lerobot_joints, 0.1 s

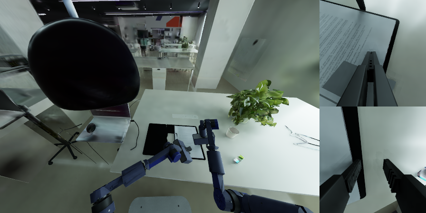R joints -56 102 100 -90 -35 103 -8, 541 -378 28, -4 -34 -94, -10 -94 34, 33. L joints 33 121 -30 -42 -34 47 19, 483 -232 29, 17 -64 -75, -97 -25 0, 0. Base. Camera 175 1 754, 78 -2 -63, -2 -100 0
{"right_j1.pos": -55.7, "right_j2.pos": 102.4, "right_j3.pos": 99.5, "right_j4.pos": -89.6, "right_j5.pos": -35.3, "right_j6.pos": 102.6, "right_j7.pos": -8.3, "right_grip.pos": 41, "left_j1.pos": 32.8, "left_j2.pos": 120.7, "left_j3.pos": -30.5, "left_j4.pos": -41.9, "left_j5.pos": -33.5, "left_j6.pos": 47.1, "left_j7.pos": 19.4, "left_grip.pos": 0, "forward.pos": 0.0, "left.pos": 0.0, "turn_left.pos": 0.0}

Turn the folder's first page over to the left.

{"right_j1.pos": -55.8, "right_j2.pos": 102.4, "right_j3.pos": 99.5, "right_j4.pos": -88.9, "right_j5.pos": -35.2, "right_j6.pos": 102.2, "right_j7.pos": -7.8, "right_grip.pos": 39, "left_j1.pos": 32.2, "left_j2.pos": 119.6, "left_j3.pos": -26.7, "left_j4.pos": -42.4, "left_j5.pos": -36.5, "left_j6.pos": 45.7, "left_j7.pos": 17.8, "left_grip.pos": 0, "forward.pos": 0.0, "left.pos": 0.0, "turn_left.pos": 0.0}
